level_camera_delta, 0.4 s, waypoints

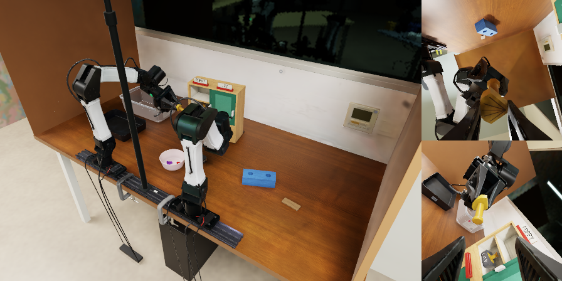R -64 643 1119, -66 -10 74, 48 -82 31, 58. L -155 639 1186, 81 35 -48, 58 -30 76, 30. Camera 901, 0 57 82, 100 1 0

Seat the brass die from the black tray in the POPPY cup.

R500500501500500500499 L516486496487506497470
